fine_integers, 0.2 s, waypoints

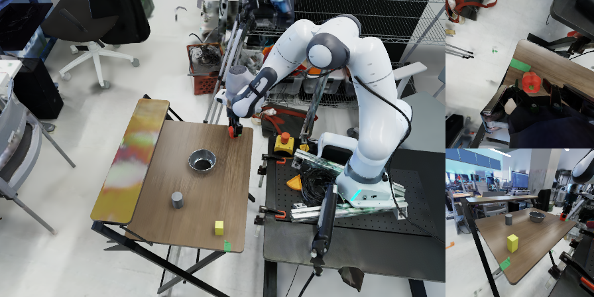R 514 -243 41, 0 0 -100, -43 90 0, 67. Camera 403 809 1174, 10 -63 -77, -99 -16 1
51415,-24331,4061,-6908,30592,38,6665

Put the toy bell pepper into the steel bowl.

51413,-24334,4061,-6945,30587,35,6242
